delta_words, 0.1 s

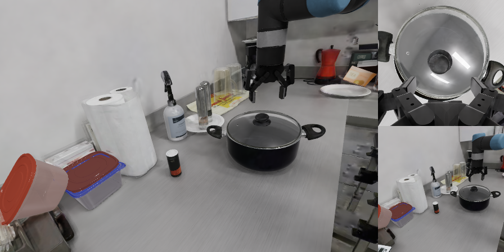R 224 210 551, 0 100 0, 100 0 4, 85. Camera 430, -6 45 89, 99 13 0

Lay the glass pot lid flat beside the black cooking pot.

R left 10 down 27 away 12 cw 1 tipright 1
